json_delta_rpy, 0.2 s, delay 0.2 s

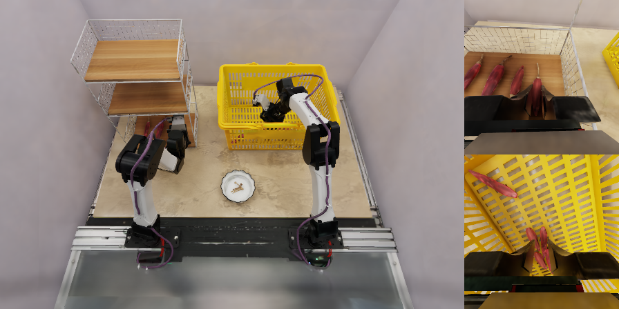R 490 -161 52, 15 46 -88, 94 -34 -1, 33. L 467 241 32, 96 9 -27, 10 -99 2, 18. Camera -162 17 957, 48 -1 -88, 0 -100 1

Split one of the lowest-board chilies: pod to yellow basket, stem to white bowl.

{"right": {"position": {"x": -5.7, "y": 4.4, "z": 20.3}, "rotation": {"roll": 2.6, "pitch": -0.6, "yaw": 0.2}, "grip": 0.39}, "left": {"position": {"x": -4.9, "y": -0.2, "z": 6.5}, "rotation": {"roll": -0.5, "pitch": -1.1, "yaw": -0.4}, "grip": 0.20}}
